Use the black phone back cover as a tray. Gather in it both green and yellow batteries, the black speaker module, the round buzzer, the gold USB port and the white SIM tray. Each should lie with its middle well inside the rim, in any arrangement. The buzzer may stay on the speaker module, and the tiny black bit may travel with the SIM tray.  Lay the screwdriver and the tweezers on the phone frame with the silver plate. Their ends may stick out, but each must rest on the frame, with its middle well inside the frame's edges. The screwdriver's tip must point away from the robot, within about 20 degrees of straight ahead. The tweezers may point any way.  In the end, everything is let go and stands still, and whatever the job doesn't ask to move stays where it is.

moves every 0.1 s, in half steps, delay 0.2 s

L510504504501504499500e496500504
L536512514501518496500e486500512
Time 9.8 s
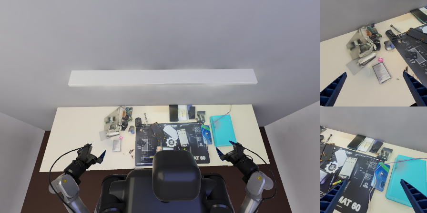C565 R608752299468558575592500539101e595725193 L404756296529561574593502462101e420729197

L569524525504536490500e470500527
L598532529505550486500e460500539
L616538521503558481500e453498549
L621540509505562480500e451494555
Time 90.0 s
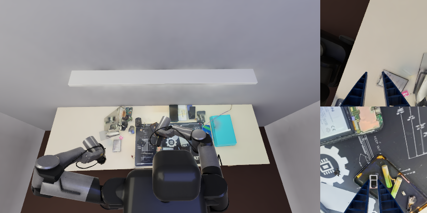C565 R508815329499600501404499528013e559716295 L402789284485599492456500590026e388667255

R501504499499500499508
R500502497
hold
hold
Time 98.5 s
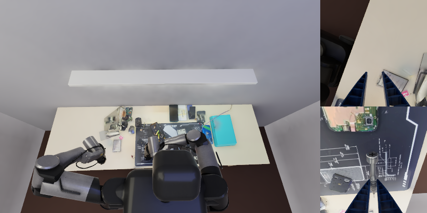C565 R476808292474597501495499400011e555715296 L402789284485599492456500590026e388667255

R500496503
R500496503
R499498501
hold
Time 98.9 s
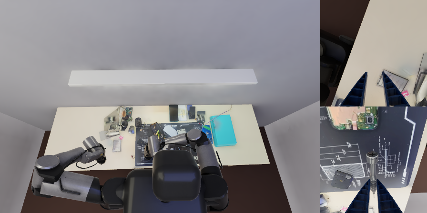C565 R476807293474597501495500400011e556714296 L402789284485599492456500590026e388667255

hold
R505500507499506499490e506500500
R524500527497522500490e527504500
R555504552493542502490e561508498
R592510572492560500490e587512492
R621512584492574500490e607512483
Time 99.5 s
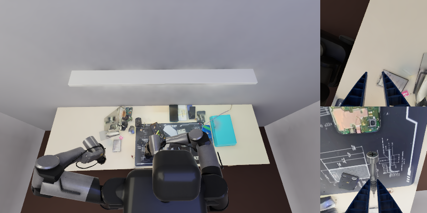C565 R480807298474596503479497402011e562714296 L402789284485599492456500590026e388667255

R649512585494582500490e619508472
R673512583496586499490e624500461
R689510570497586497490e621494452
R696504560500582494490e610486446
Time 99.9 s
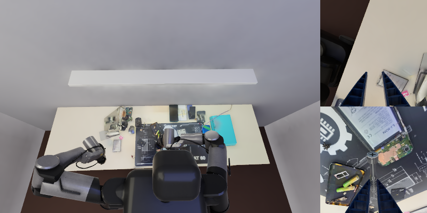C565 R509808317478597513428493431011e583715291 L402789284485599492456500590026e388667255

R686498544501572493490e596480447
R663494528504560493490e578478449
R628492516505546494490e559480459
R577494504503526497490e534486474
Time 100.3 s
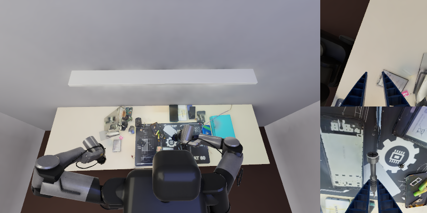C565 R549807329494597524402498482011e603711282 L402789284485599492456500590026e388667255

R531498498501508499490e514494488
R505502497
R500502497
hold
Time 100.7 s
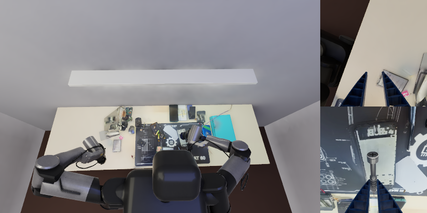C565 R556807329497597526401500489011e608710278 L402789284485599492456500590026e388667255

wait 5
R500508500
R499516499
R497520497499498499490
R497520497
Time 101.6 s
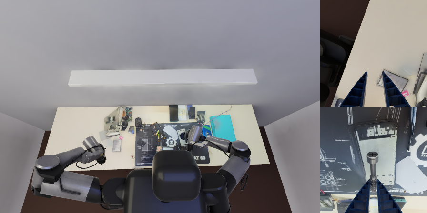C565 R556808329497597526401499489011e608710278 L402789284485599492456500590026e388667255

R499520499
R500522497
R500518497
R500514497
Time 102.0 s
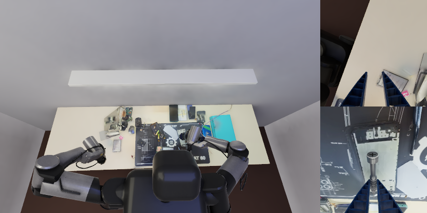C565 R555812329497597526401500488011e607712278 L402789284485599492456500590026e388667255

R499512499
R499508499500498500514
R499504499500498500507
hold
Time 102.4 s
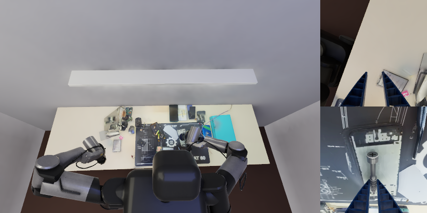C565 R555814329496597526401499488013e606713278 L402789284485599492456500590026e388667255

hold
hold
hold
hold
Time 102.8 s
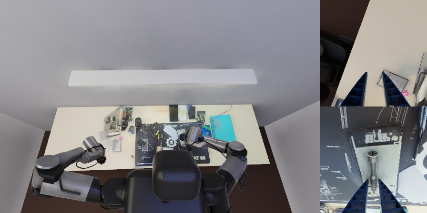C565 R555814329496597526401500488018e606713278 L402789284485599492456500590026e388667255

R500488500
R500478500
R502468504
R502466507
R502466507
R502476507
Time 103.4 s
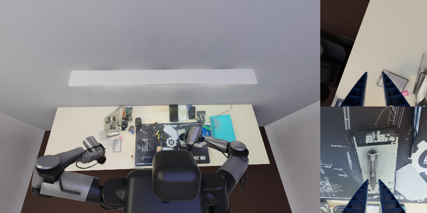C565 R555810328496597525401500487018e607711278 L402789284485599492456500590026e388667255

R502488507
R502494504
R502496504
R502496504
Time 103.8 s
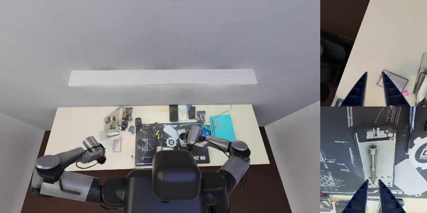C565 R555807328496597525401500487018e608710278 L402789284485599492456500590026e388667255

R502496504
hold
hold
hold
hold
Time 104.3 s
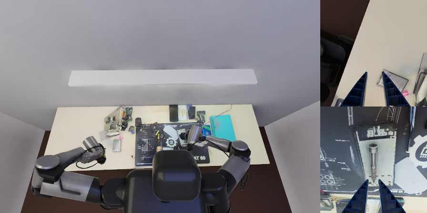C565 R555807329496597526401500488018e607710279 L402789284485599492456500590026e388667255

R470512444484492499500e488504511
R426526334456474492500e465512527
R424524306450466490500e456514534
R461508400477480496500e475506518
R493502481496494499500
hold
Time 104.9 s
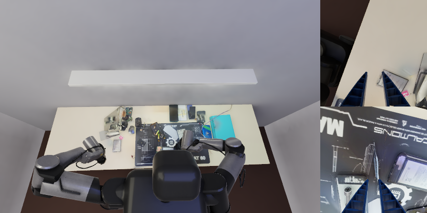C565 R545810301499600500404499473018e603711282 L402789284485599492456500590026e388667255

hold
hold
hold
hold
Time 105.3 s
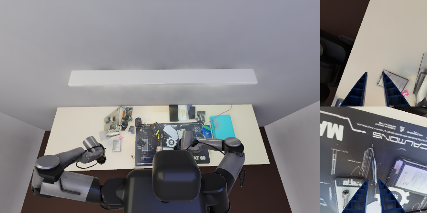C565 R545810300499600499404499472018e602711283 L402789284485599492456500590026e388667255

hold
R499506499
R499510499
R499512499
R500512497
R501510496500498500500
R501508496
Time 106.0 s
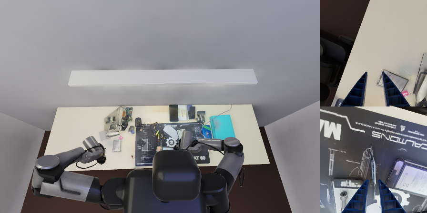C565 R544812301499600500404499472018e601712283 L402789284485599492456500590026e388667255

R501508496
R500510497
R500510497
R500508497
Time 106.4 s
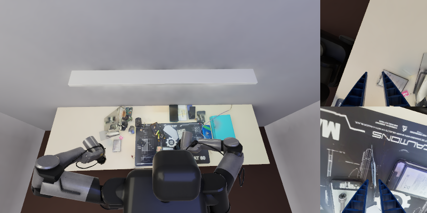C565 R544814301499600500404499471018e601713283 L402789284485599492456500590026e388667255

R503508497
R503508497
R501510496
R500506497
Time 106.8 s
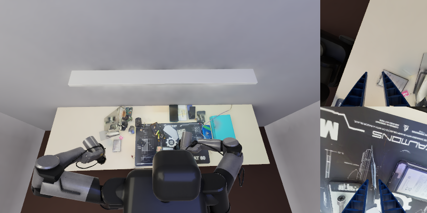C565 R544815301499600500404499471018e601713283 L402789284485599492456500590026e388667255

R500506497
R500508497
R501508496
R501506496
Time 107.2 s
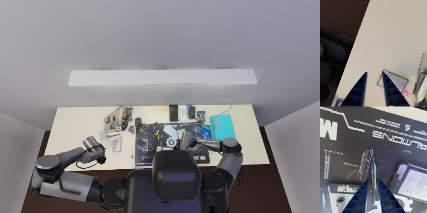C565 R544816301499600500404499471018e600714282 L402789284485599492456500590026e388667255

hold
hold
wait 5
R500500500500500500482
R500500500500500500482
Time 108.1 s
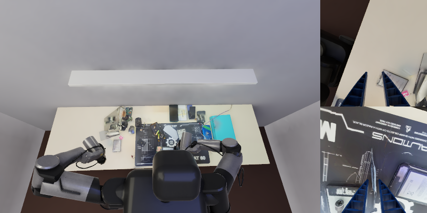C565 R544817300499600500404499471018e600714282 L402789284485599492456500590026e388667255

R500500500500500500494
R500500500500500500495
R500500500500500500495
R500492500
R500484500
R502474504
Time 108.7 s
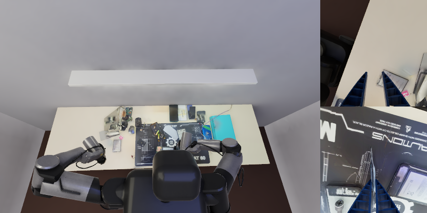C565 R544817300499600499404499471006e601714282 L402789284485599492456500590026e388667255

R502468507
R502466507
R500466506
R502470507
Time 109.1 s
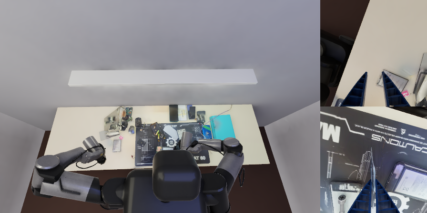C565 R544811299499600499404499471006e602712283 L402789284485599492456500590026e388667255

R502484507
R502494507
R502496504
R502496504
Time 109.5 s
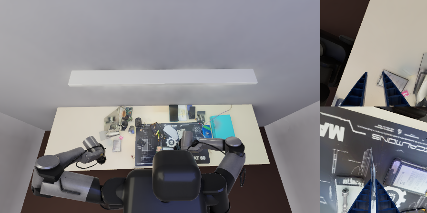C565 R544808300499600499404499471006e603710283 L402789284485599492456500590026e388667255

R502496504
R500498503
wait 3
R503502511e496498504
R509506541500504497495e489496512
R520508574498506496495e480494520
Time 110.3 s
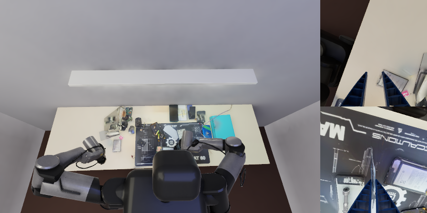C565 R545808302500600499404500472006e602709284 L402789284485599492456500590026e388667255

R517502598501508499495e474490525
R517496607503512500495e474486525
R511492593503512503495e477488522
R505492563503508503495e485492514
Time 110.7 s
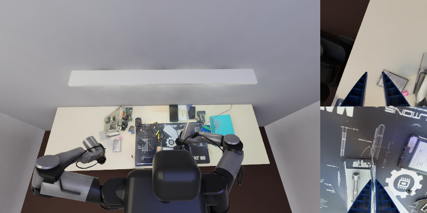C565 R549808320501600499402500478006e598708288 L402789284485599492456500590026e388667255

R500498527e492496506
R497500506
hold
hold
